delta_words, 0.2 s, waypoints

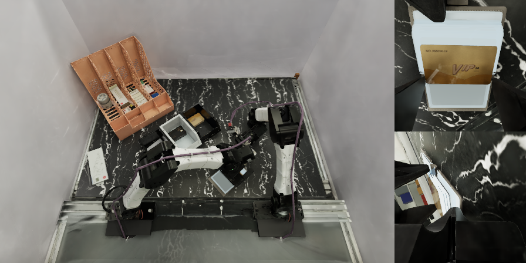R 171 949 409, -70 51 -50, 40 86 31, 0. L 127 933 334, 27 94 22, 65 -1 -76, 92. Camera 962, -2 86 51, 100 2 0

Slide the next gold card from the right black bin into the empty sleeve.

R right 1 down 5 away 2 tipaway 2 ccw 1 L close 5
